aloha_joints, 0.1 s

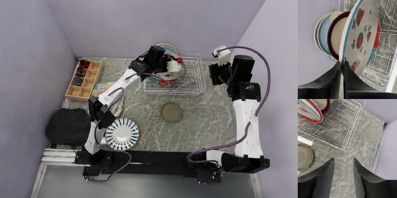R joints -2 76 93 -51 -12 -26, 354 -296 366, 83 18 -52, 36 -89 27, 35. L joints -41 123 130 -42 3 53, 461 -60 292, 59 -58 -56, -75 -15 -64, 8. Camera -126 11 985, 47 0 -88, 3 -100 2
[-0.713, 2.151, 2.270, -0.726, 0.058, 0.926, 0.09, -0.035, 1.319, 1.626, -0.890, -0.205, -0.449, 0.41]

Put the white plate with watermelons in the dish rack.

[-0.720, 2.147, 2.186, -0.651, 0.042, 0.922, 0.00, -0.035, 1.319, 1.626, -0.890, -0.205, -0.449, 0.41]
